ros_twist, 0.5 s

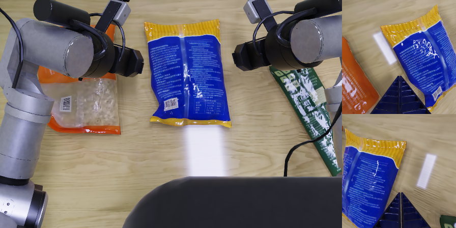R 442 -129 47, 26 41 -87, 39 -87 -30, 4. L 427 95 60, 25 -42 -87, -39 -87 31, 3. Camera 142 22 870, 20 0 -98, -1 -100 0

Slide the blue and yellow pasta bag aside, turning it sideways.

right_twist: {linear: {x: -0.007, y: 0.000, z: -0.025}, angular: {x: 0.00, y: 0.00, z: 0.00}}
right_gripper: {position: 0.003}
left_twist: {linear: {x: -0.003, y: 0.001, z: -0.025}, angular: {x: 0.01, y: 0.00, z: 0.00}}
left_gripper: {position: 0.003}
